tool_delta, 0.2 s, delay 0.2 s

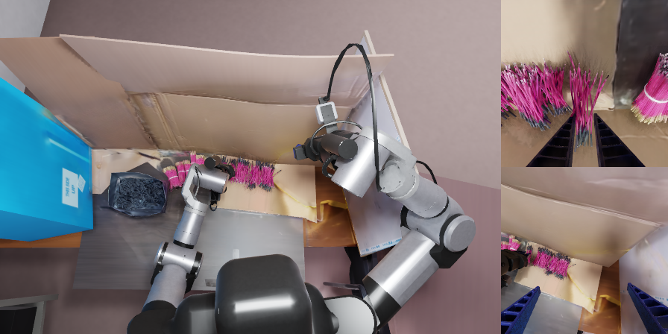R 177 795 338, -12 82 55, 97 -2 24, 103. L -122 1210 401, 6 92 38, -99 1 14, 24. Camera 1261, -1 95 32, 100 1 0

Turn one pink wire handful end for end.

L504497532500501500497
